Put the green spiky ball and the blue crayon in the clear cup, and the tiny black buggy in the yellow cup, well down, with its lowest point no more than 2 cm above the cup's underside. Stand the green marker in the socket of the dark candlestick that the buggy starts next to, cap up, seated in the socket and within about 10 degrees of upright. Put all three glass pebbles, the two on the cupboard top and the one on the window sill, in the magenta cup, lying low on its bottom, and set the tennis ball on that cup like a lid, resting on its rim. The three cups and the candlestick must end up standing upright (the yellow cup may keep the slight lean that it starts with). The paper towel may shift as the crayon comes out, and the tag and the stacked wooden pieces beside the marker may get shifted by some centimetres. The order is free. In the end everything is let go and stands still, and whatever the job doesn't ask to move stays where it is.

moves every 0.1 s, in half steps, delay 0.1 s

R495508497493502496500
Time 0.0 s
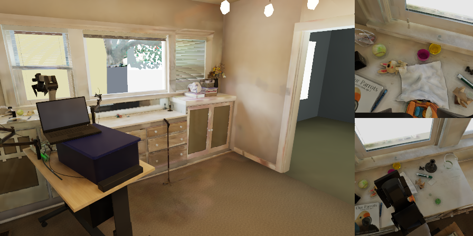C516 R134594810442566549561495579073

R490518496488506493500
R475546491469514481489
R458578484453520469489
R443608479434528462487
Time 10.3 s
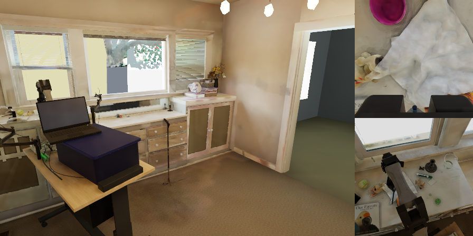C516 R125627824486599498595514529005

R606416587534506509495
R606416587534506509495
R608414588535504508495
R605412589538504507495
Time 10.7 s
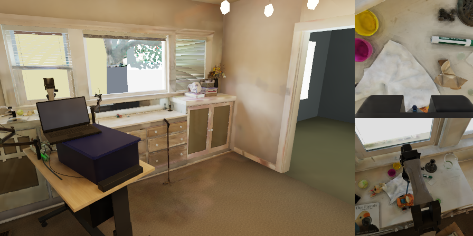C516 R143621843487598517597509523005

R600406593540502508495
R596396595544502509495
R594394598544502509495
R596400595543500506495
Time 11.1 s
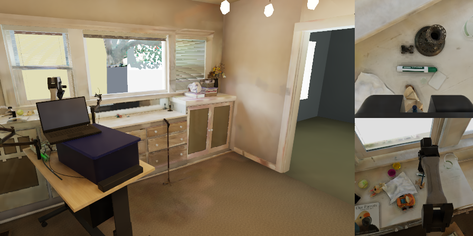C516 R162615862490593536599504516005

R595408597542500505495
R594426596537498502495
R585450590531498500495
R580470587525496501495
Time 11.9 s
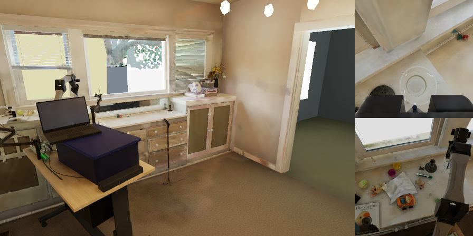C516 R195606894501576565600495505005

R489480507505486508495
R482474498505486510495
R479472492503486511495
R479472492503488511495
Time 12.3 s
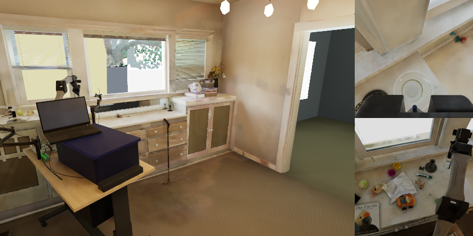C516 R197607897501575566600493506005

R480474490503488511495
R480476490503488511495
R482478491503488511495
R485478491502490508495
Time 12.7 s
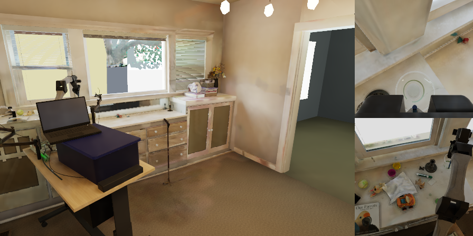C516 R196607897499575566600495508005

R489478491503494507495
R493476493
R496476495
R500478496
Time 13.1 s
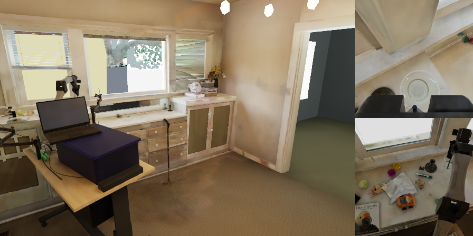C516 R194606896494576565599499511005

R502486497
R501496498
R502506501
R502508501
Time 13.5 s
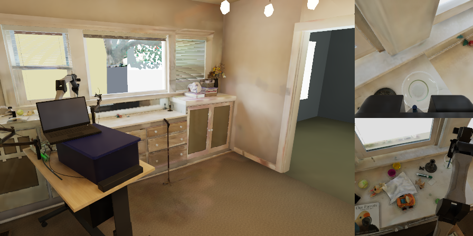C516 R194603896493574567599499511005

R502508501
R501502503
hold
hold
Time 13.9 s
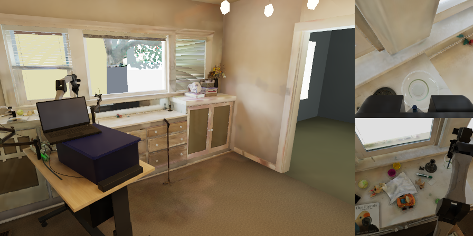C516 R194604895493575566599499511005

hold
R504500517506502499495
R507498530512502500495
R513502562523502500495
R520512581529504499495
R521552569522504499495
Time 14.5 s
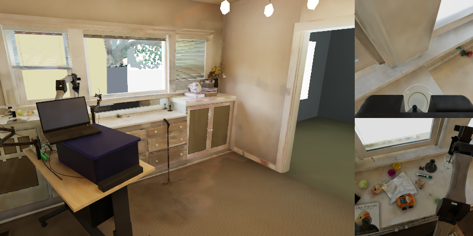C516 R194599904493564577599498511005

R518596551509504501495
R510628518493502500495
R505616503491502499495
R502602497493500500495
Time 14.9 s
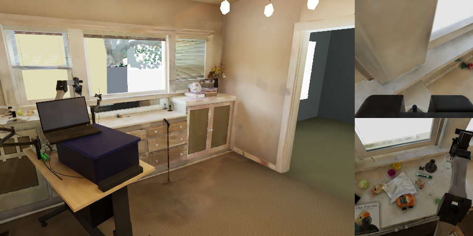C516 R197610913495556583600497509005

R500592496
R501570494
R501552494
R502532497
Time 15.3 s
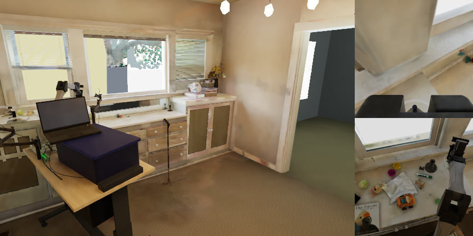C516 R197624912495557582600497509005

R502520497
R502516497
R502516497
R502516497
R502516497
R502514497
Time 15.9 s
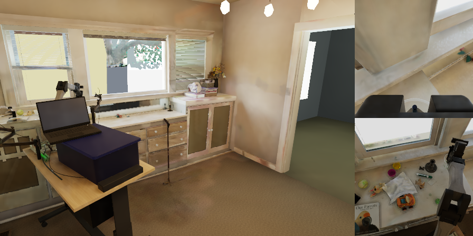C516 R197625912495557582600497509005

R501512498
R501510498
R500506500
R500506500
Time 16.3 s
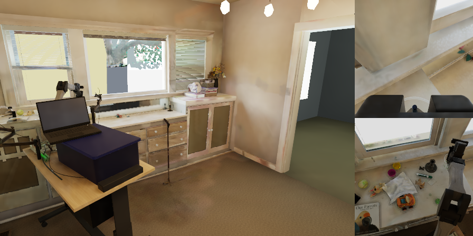C516 R197626912495557582600497508005

R500506500
R500506500
R500506500
R500506500
R500506500
R500504500
R500506500
R500504500
R500504500
R500504500
R500504500
R500504500
R500504500
hold
R500504500498500499514
R500504500498500499513
R500504500500500500512
hold
R500504500
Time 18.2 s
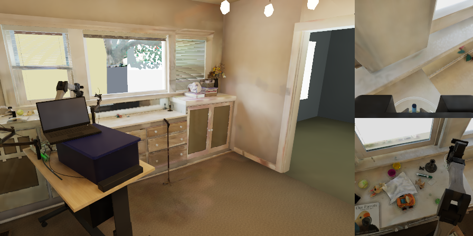C516 R197626912495557582600497508018

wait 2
R500490500
R499476502
R500438504
R500394512
R498374492506500499500
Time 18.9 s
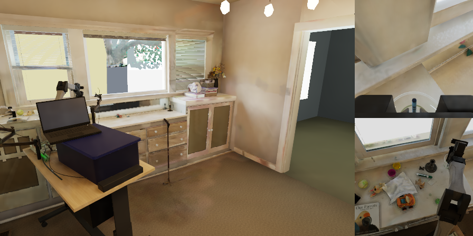C516 R197626910495562578600497509018

R496374465501500498500
R494426411487498499500
R490442379484498499500
R488448352482496498506
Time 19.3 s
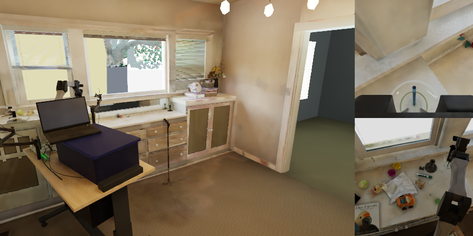C516 R197621901495572570600498509018

R487458346481496500506
R487476346479494499511
R487492346475494499508
R484502347473494498516
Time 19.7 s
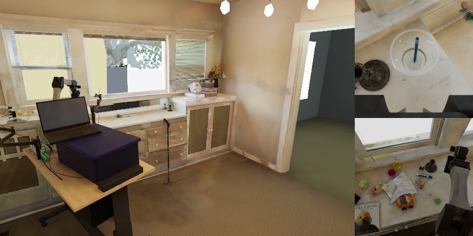C516 R198623875495583555600500509029

R482506350473492498511
R479508360479492499515
R481510368482492498508
R484510393491494499509
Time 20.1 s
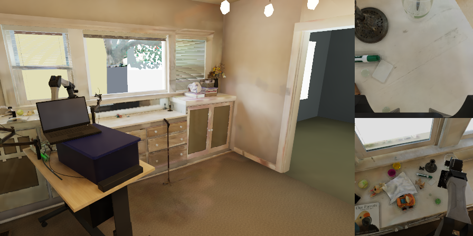C516 R196630849495593536599502510051

R484512415497494498500
R486504447504494500500
R488496469507496500500
R490482489512496500500
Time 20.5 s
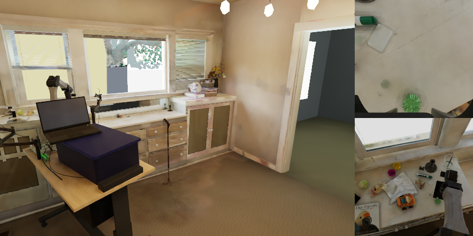C516 R195636834494596528599502512055

R491476499512496500500
R490472505512496500500
R490470505512496500500
R490472505512496500500
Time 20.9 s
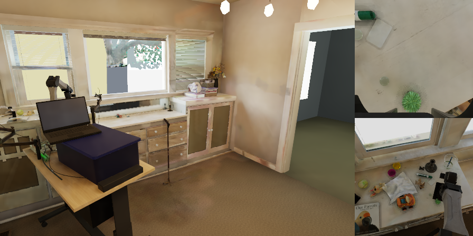C516 R195637833494596528599502512055

R490472505512496500500
R492476505510498499500
R496488502
hold
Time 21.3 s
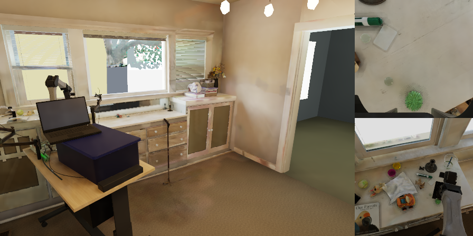C516 R194634833494594532599502513055

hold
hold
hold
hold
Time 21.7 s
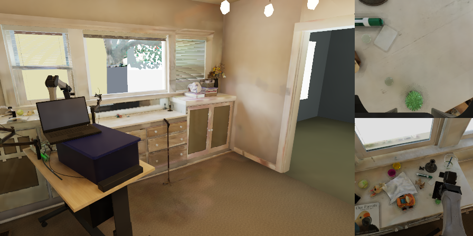C516 R194634833494594533599501514055

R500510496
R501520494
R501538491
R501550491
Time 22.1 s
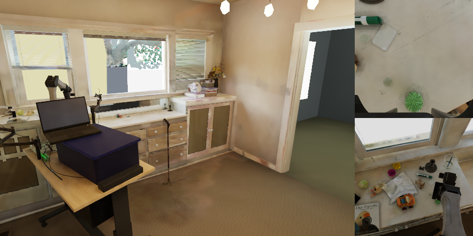C516 R194636833494594533599501514055

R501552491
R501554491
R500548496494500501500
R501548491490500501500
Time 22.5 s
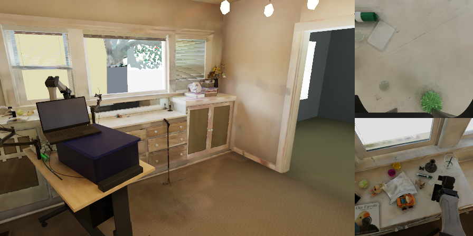C516 R194641833495593537599500513055

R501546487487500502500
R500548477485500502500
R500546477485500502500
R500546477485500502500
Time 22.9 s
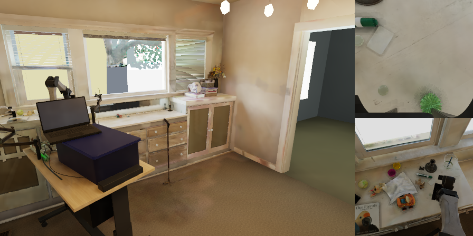C516 R195641835495592539599499513055

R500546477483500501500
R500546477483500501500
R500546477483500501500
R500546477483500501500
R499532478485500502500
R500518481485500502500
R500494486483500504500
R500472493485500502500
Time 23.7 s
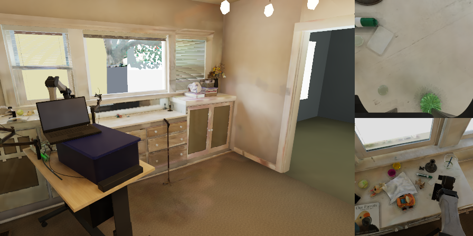C516 R195641834496593538599499513055

R518458513493508503500
R537452535502514504500
R543466529502516504500
R542480519500516504500
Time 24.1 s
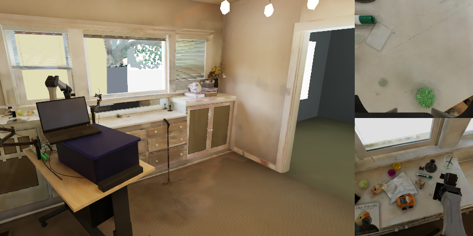C516 R198635833497594533599499510055

R522492514498508503500
R511496512498504503500
R504498512
R504498512
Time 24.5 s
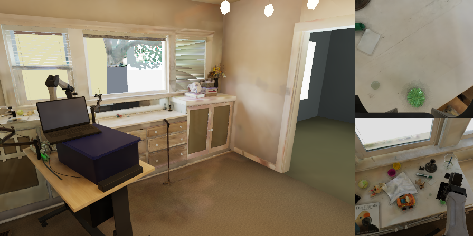C516 R201634834499594534600499506055

R504498512
R504498512
R504500509
R502502504
hold
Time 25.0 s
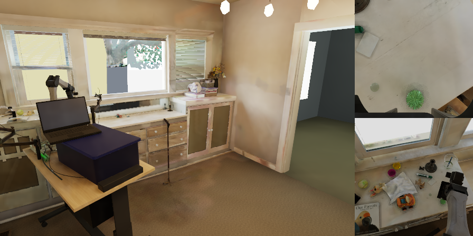C516 R202633835498594533600500505055

hold
hold
hold
hold
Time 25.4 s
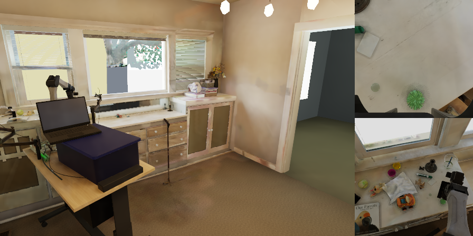C516 R202634835498594533600501505055

hold
R501512498
R505522496
R506542494500502500500
R507562485
R501574475493502500500
R500574474490500501500
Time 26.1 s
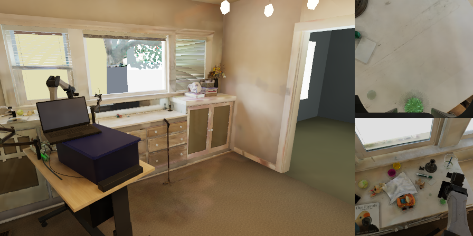C516 R203638837498593537600501504055

R499558478493500500500
R498546480493500500500
R497532482
R499524483
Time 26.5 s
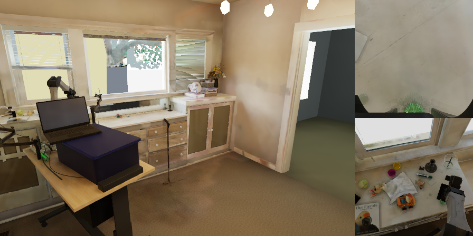C516 R203645837498594535600501503055

R499520483
R499518483
R497518482
R497518482
R498514485
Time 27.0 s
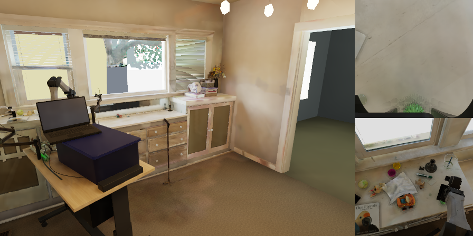C516 R203646836498594534600501503055

R500506493
hold
hold
hold
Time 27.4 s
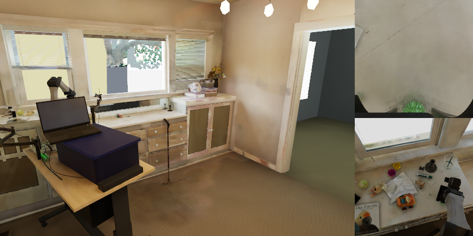C516 R203647834498595533600501503055

R500500500500500500466
R500500500500500500466
R500498500500500500480
R500498500500500500495
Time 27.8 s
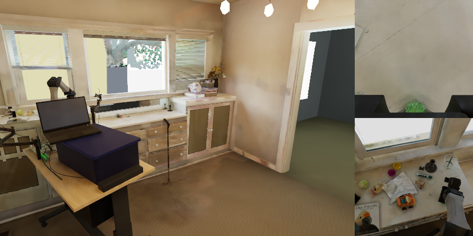C516 R203647834498595533600501503027

R500498500500500500495
R500498500500500500495
R500500500500500500505
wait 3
R500484500
R500470500
R498434522506500499500
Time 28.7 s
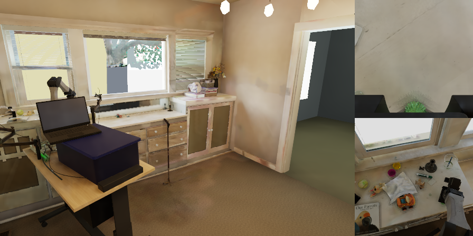C516 R203648833498595531600501503027

R499398551514498500500
R497376611529498499500
R493374644536498499500
R489388655534496498500
